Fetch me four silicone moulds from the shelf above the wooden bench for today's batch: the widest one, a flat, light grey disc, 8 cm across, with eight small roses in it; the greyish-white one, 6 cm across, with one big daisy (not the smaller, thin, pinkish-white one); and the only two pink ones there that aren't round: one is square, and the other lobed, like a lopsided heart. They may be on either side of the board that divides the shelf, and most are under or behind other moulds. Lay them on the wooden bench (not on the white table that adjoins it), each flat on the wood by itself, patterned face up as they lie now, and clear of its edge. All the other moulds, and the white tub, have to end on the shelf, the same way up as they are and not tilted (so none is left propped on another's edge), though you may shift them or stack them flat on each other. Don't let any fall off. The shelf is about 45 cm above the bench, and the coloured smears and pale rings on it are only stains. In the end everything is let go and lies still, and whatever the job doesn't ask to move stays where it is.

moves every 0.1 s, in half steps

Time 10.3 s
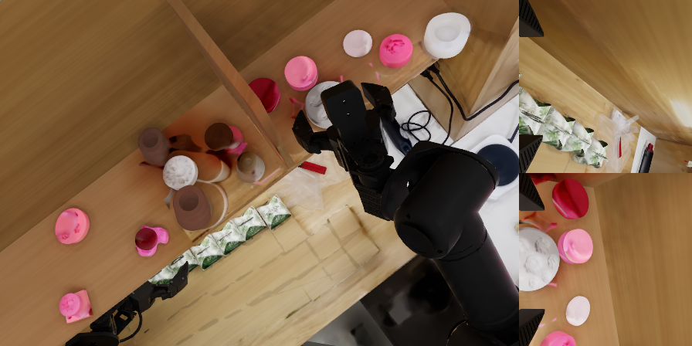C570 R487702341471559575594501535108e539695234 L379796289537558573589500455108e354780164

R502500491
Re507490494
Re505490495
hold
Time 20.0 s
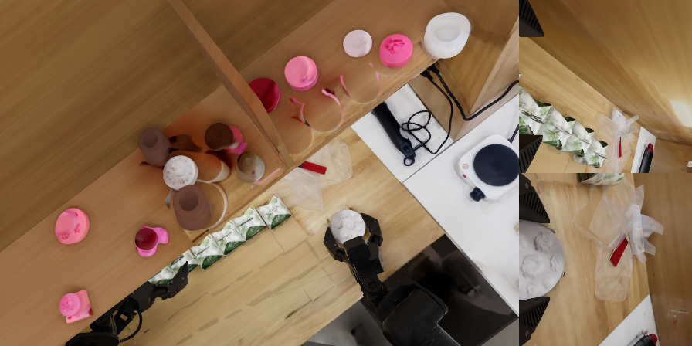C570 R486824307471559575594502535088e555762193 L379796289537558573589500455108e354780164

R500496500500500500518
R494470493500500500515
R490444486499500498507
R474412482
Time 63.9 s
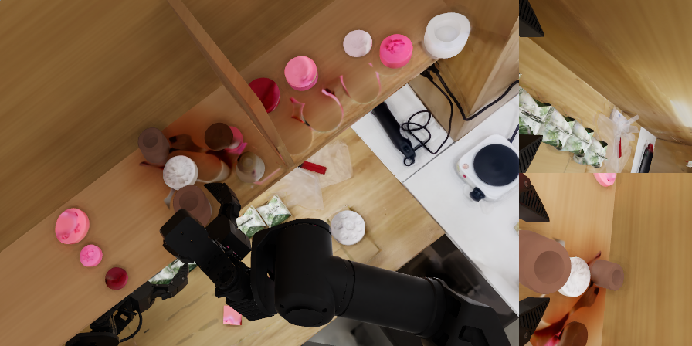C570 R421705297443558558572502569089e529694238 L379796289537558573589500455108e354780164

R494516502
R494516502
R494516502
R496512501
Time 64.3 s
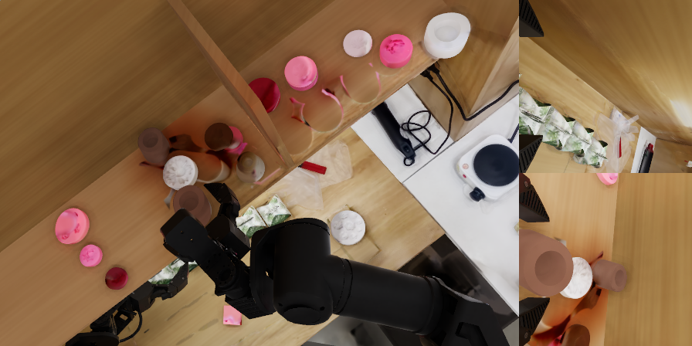C570 R420707298443558558572502569089e528695239 L379796289537558573589500455108e354780164

R498506501
R498504501
R500504500
R500504500
R500504500
hold
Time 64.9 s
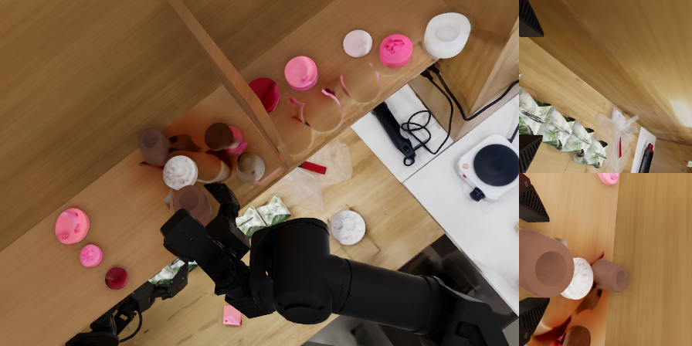C570 R420708298443558558572502569089e528696239 L379796289537558573589500455108e354780164

hold
R500502500499500498464
R500500500499500498464
R500492500500500500471
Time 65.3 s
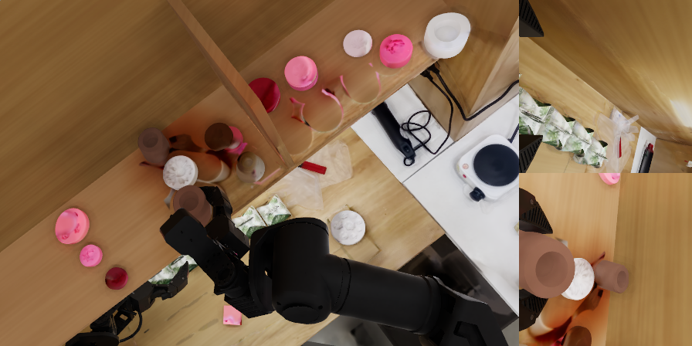C570 R420708298443559557572502569061e528695239 L379796289537558573589500455108e354780164

R500486500500500500488
R502472501500500500495
R501458502
R501468502
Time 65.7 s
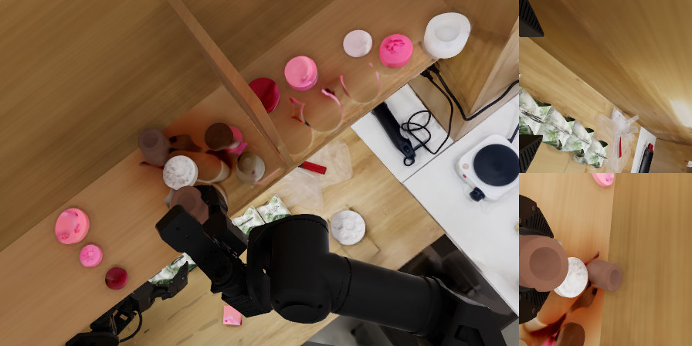C570 R420703298443559558572502569054e527692238 L379796289537558573589500455108e354780164

R498486499
hold
hold
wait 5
R500500500500500500480
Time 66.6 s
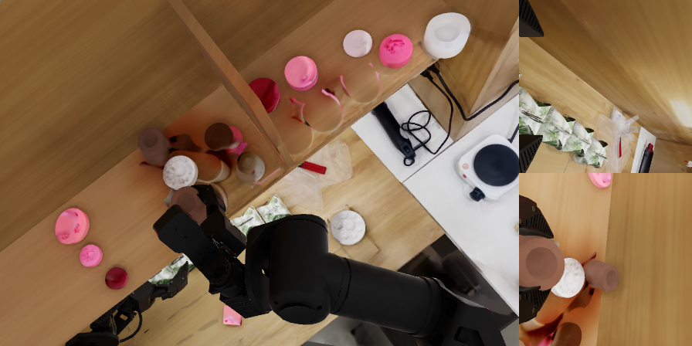C570 R420702298443559558572502569053e527691238 L379796289537558573589500455108e354780164

R500500500500500500480
R500494500500500500482
R500488500500500500482
R502474501502500499482
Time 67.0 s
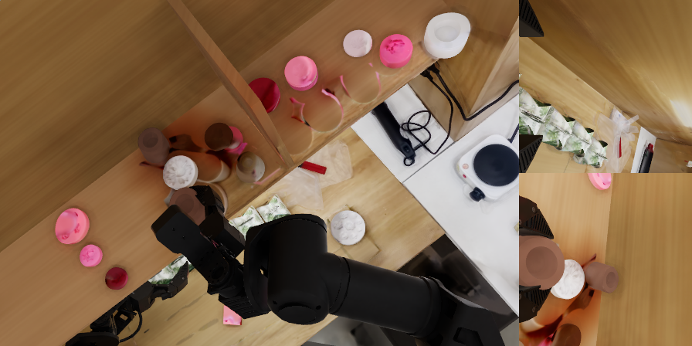C570 R420701298443559557572502570052e526690238 L379796289537558573589500455108e354780164

R503464503
R501472504
R501486504
R503496503
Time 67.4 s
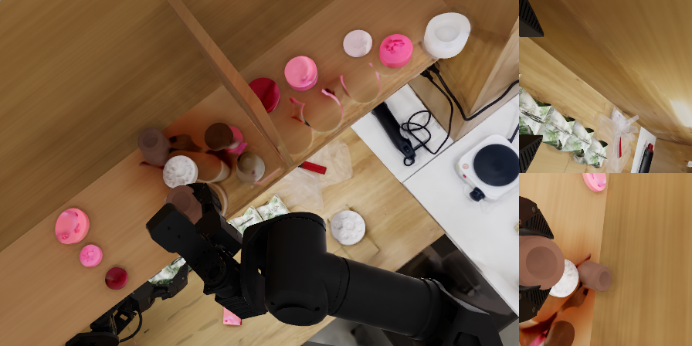C570 R420697298443559557572501570052e525688237 L379796289537558573589500455108e354780164

R503496503
R503496503
R501496504
R501496504
R502498501
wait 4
R482502486
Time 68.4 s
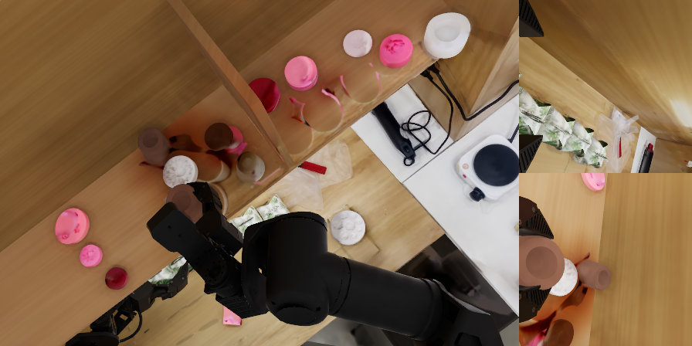C570 R420697298443558558572502569052e525688237 L379796289537558573589500455108e354780164

R464502474
R449506464
R447508465
R447506465
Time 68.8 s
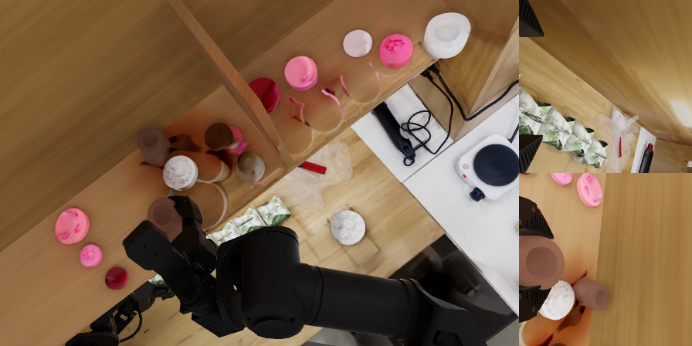C570 R411697292443558558572502569052e520687238 L379796289537558573589500455108e354780164

R449504466
R469502477e486476493
R474504482e492476492
R478504487
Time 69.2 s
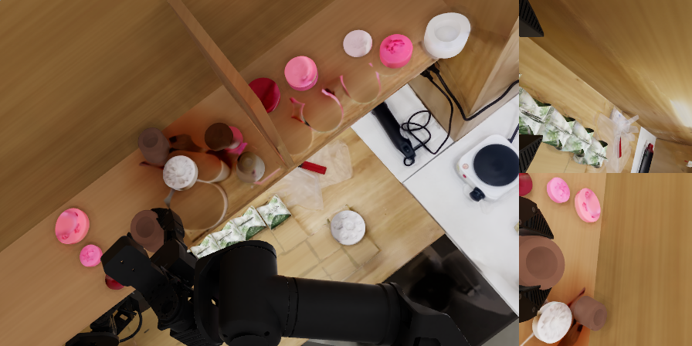C570 R404697287443558558572502569052e516683238 L379796289537558573589500455108e354780164

R474508482
R479508483
R487512491e498486494
R492514494e504484493
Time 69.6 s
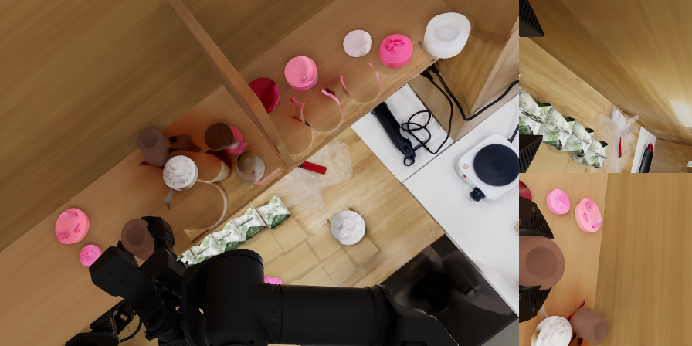C570 R400698284442558557572502570052e514682238 L379796289537558573589500455108e354780164

R498516499
R498514499
R495514497
R495516497
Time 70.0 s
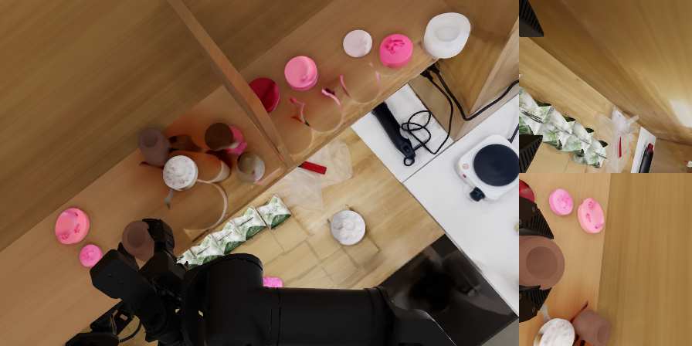C570 R399700284443558558572502570052e514681237 L379796289537558573589500455108e354780164

R498512499e504486493
R500508500e506484490
R505502503
R502504501
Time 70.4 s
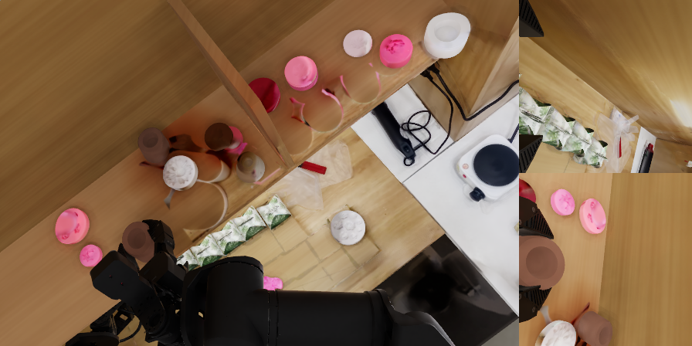C570 R398701284443558558572501570052e515680237 L379796289537558573589500455108e354780164

hold
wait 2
R500500500498500501536
R500496500498500501536
R512472505500500500530
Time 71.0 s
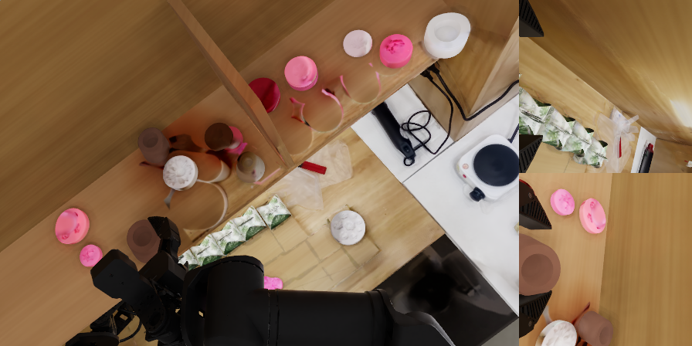C570 R399701284443559557572502570079e515679236 L379796289537558573589500455108e354780164

R523448508500500500513
R539430529e514460474
R549430545e514462474
R553452558
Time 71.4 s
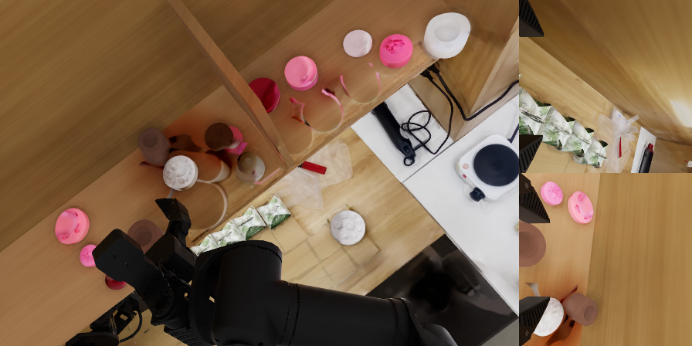C570 R407689290442559557571502570087e518673232 L379796289537558573589500455108e354780164

R545476558
R534508557
R528530557
R515530533
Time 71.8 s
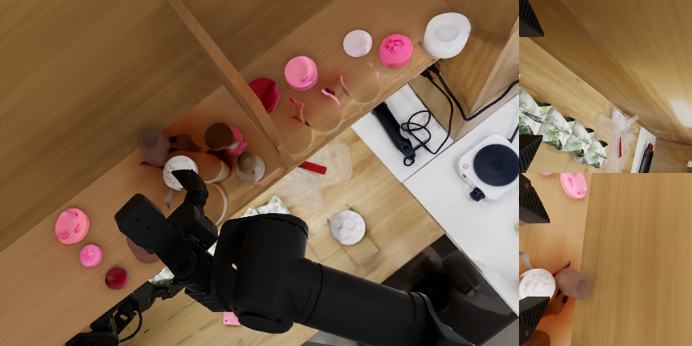C570 R413690300443558558572502570087e519675233 L379796289537558573589500455108e354780164

R512526528
R510524530
R515530531
R511520520
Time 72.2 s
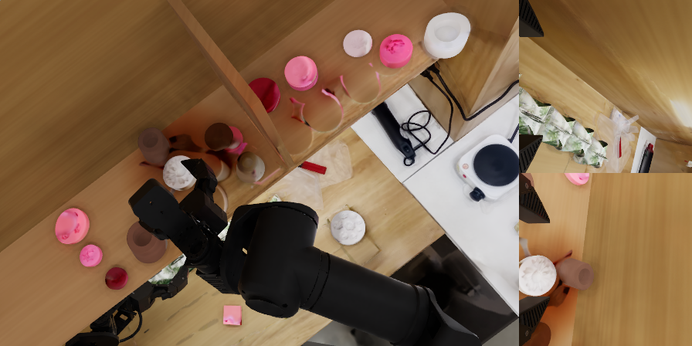C570 R415694306443558558572502570087e520678234 L379796289537558573589500455108e354780164

R509518516
R507516517
R507518517
R506514513
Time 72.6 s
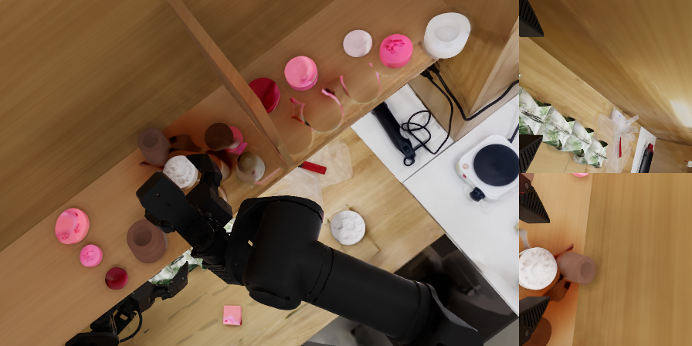C570 R416696309443558558572502570087e521679235 L379796289537558573589500455108e354780164

R505512511e501496498
R505512511e501494496
R507510511
R505508511
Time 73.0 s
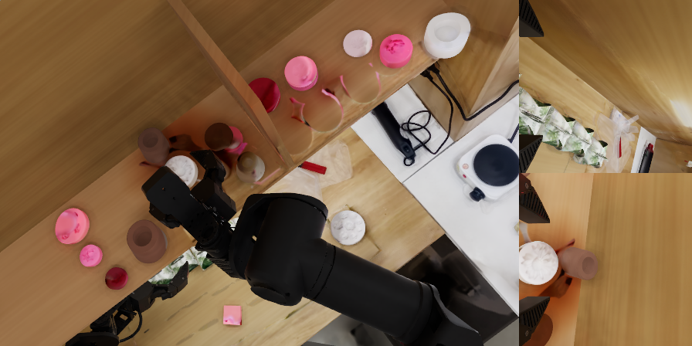C570 R417698311443558557572502570087e521679234 L379796289537558573589500455108e354780164

R502506508
R501506504
R500504500
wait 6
R492520508
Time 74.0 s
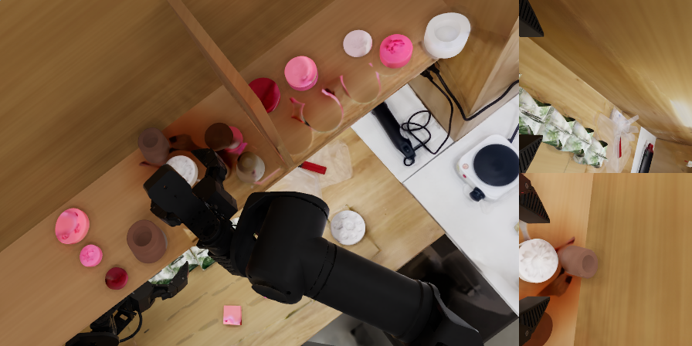C570 R417699312443558558572502569087e521679235 L379796289537558573589500455108e354780164

R487534514
R487536512
R488528509
R489522507
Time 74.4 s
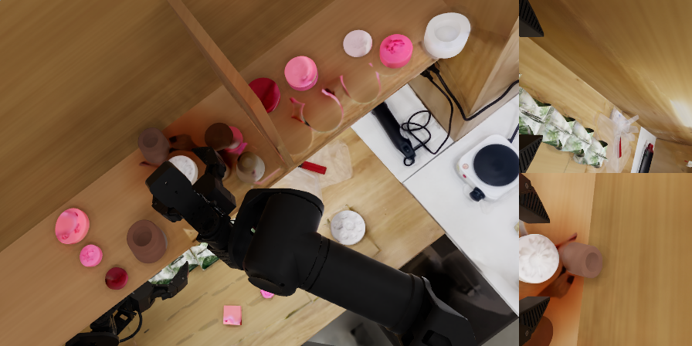C570 R415705315443558558572502569087e520682237 L379796289537558573589500455108e354780164

R491520505
R491516505
R493514504
R493512504
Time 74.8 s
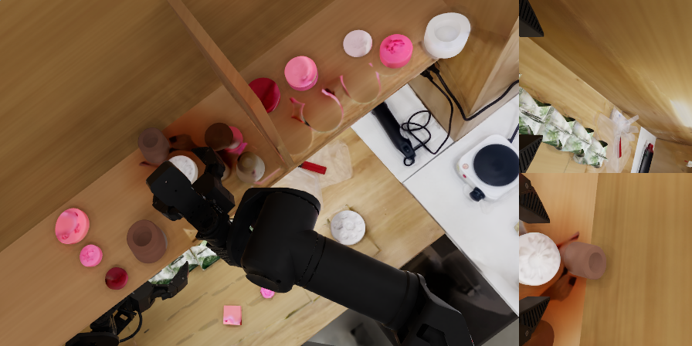C570 R414708316443559558572502569087e519684238 L379796289537558573589500455108e354780164

R493510504
R493510504
R497508505
R499504502
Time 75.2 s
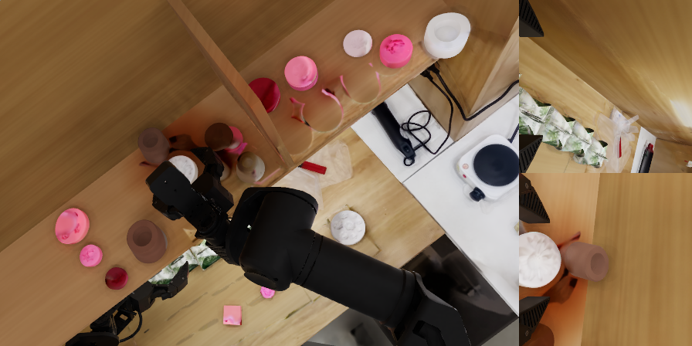C570 R413710316443559557572502570087e518685238 L379796289537558573589500455108e354780164

hold
hold
hold
R498496501500500500461
R498494501500500500461
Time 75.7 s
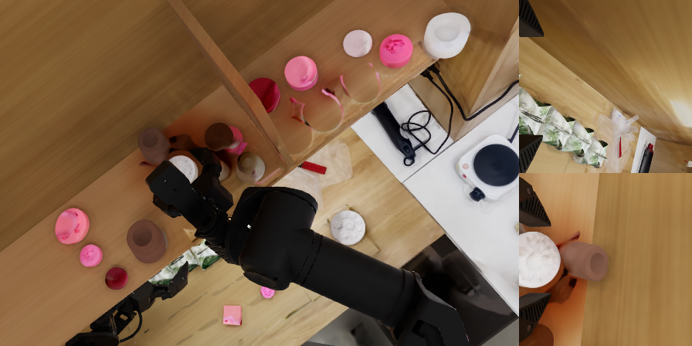C570 R412710317443559557572502569071e518685238 L379796289537558573589500455108e354780164

R500494500500500500469
R500496500500500500487
R500492500500500500489
R500486500500500500489
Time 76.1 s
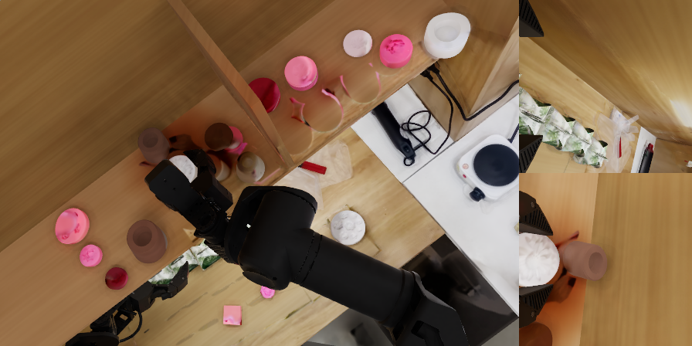C570 R413709317443559557572502569060e518684238 L379796289537558573589500455108e354780164

R506470492500500500489
R513456486
R510464491
R506482498
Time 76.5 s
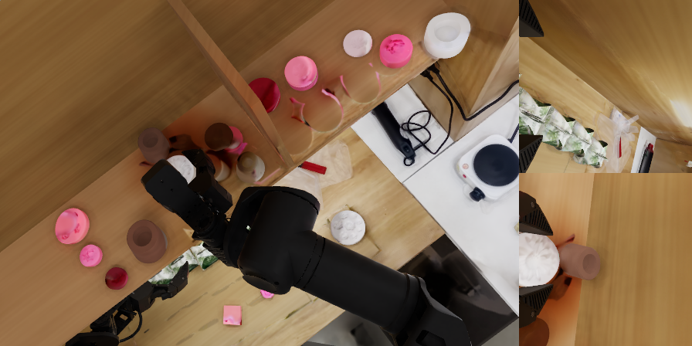C570 R414704315443559557572502569060e519681236 L379796289537558573589500455108e354780164

R502496499
R502496499
R500496500
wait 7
R518498481
R533498460
R543496451
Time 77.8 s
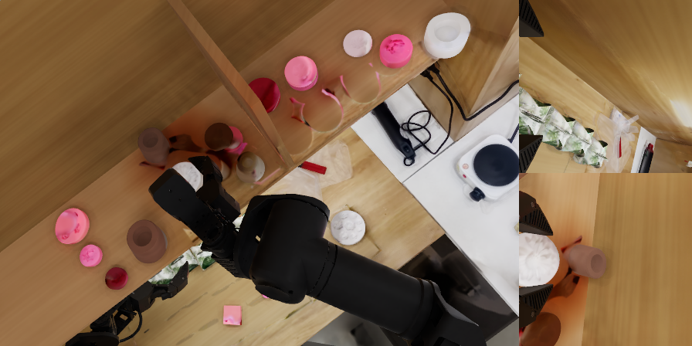C570 R419703310443559557572502569060e524682235 L379796289537558573589500455108e354780164

R544498447
R546494448
R546494448
R546494446
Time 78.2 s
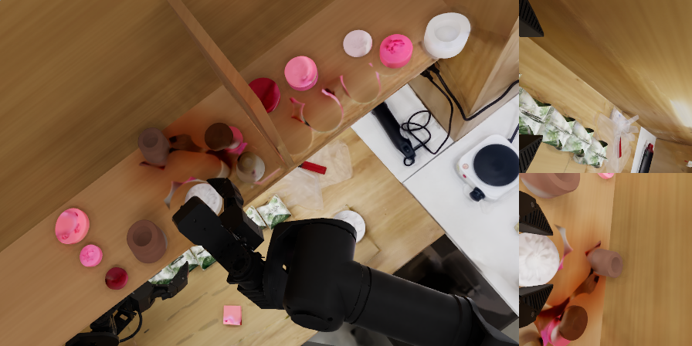C570 R428702299443559557572502569060e536683230 L379796289537558573589500455108e354780164

R544494447
R546496448
R546500448e549520474
R545514453e550530476
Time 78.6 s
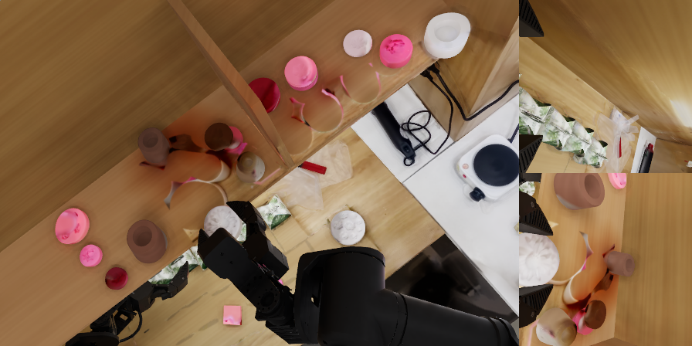C570 R437702288443559558572502569060e546685224 L379796289537558573589500455108e354780164

R542530456
R536550465
R531560475
R525570485
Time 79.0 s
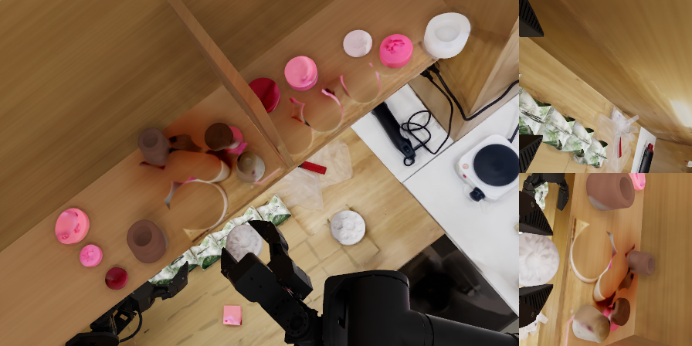C570 R444711282443558558572502569060e555693220 L379796289537558573589500455108e354780164

R518572491
R515574494
R513578494
R512580497e517558493
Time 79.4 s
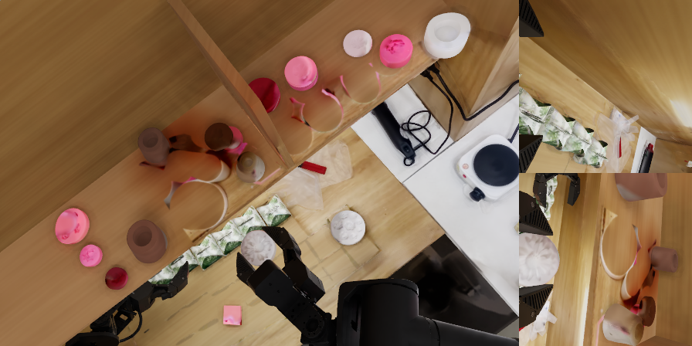C570 R447725281443558558572501569060e560701217 L379796289537558573589500455108e354780164

R510580497e513558494
R508576498
R508576500
R508578500
